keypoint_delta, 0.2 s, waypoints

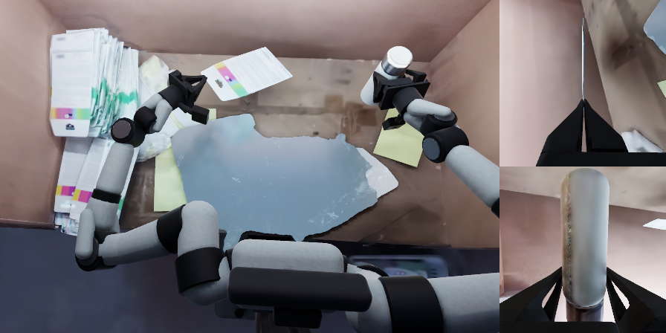R 335 685 414, -14 39 91, -99 0 -16, 65. L -149 739 439, 66 32 68, -20 95 -25, 1. Base. Camera 903, -2 97 25, 100 3 0

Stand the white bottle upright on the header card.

R500500500490500499509500502 L521498509509496493508504490 B500500499
